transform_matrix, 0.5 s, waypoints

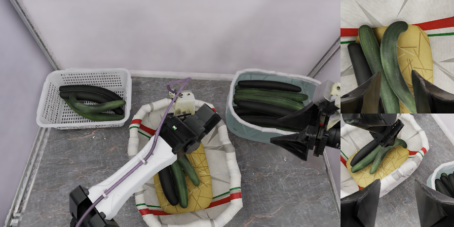R 296 -231 408, 45 81 -37, 88 -48 2, 50. L 380 -20 194, 63 6 -78, 10 -99 0, 44. Camera 70 20 888, 49 -1 -87, 0 -100 1
right matrix: 0.162 0.877 0.452 0.296 0.335 -0.480 0.811 -0.231 0.928 0.020 -0.372 0.408; gripper: 0.050
left matrix: 0.771 0.103 0.629 0.380 0.082 -0.995 0.063 -0.020 0.632 0.003 -0.775 0.194; gripper: 0.044

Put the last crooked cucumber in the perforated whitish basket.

right matrix: 0.167 0.892 0.419 0.280 0.269 -0.451 0.851 -0.226 0.948 -0.030 -0.316 0.413; gripper: 0.051
left matrix: 0.722 0.213 0.659 0.387 0.138 -0.977 0.164 -0.016 0.678 -0.027 -0.734 0.189
